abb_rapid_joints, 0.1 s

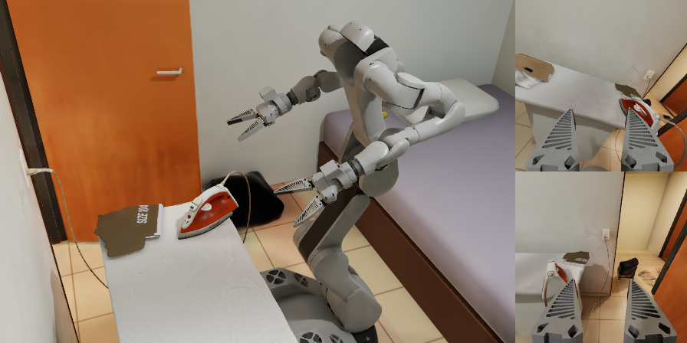R joints -144 3 8 -165 4 -24 6, 352 -255 185, 93 1 -38, 1 -100 1, 119. L joints 142 -16 -9 -167 -16 32 -12, 345 248 173, 91 -3 -41, 10 -95 30, 119. Camera 892 1483 1237, -28 -78 -56, -94 34 0
T_ROB_R: MoveAbsJ [-144.0,3.3,7.9,-165.4,4.1,-23.6,6.2], vmax, fine, tool0;
T_ROB_R: g_MoveTo 119.1;
T_ROB_L: MoveAbsJ [141.9,-16.3,-9.1,-166.5,-16.2,32.0,-11.7], vmax, fine, tool0;
T_ROB_L: g_MoveTo 119.1;

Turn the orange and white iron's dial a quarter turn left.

T_ROB_R: MoveAbsJ [-142.7,2.5,7.8,-166.0,3.9,-25.8,6.2], vmax, fine, tool0;
T_ROB_R: g_MoveTo 79.8;
T_ROB_L: MoveAbsJ [138.9,-16.6,-11.6,-167.4,-18.7,37.1,-11.9], vmax, fine, tool0;
T_ROB_L: g_MoveTo 96.2;
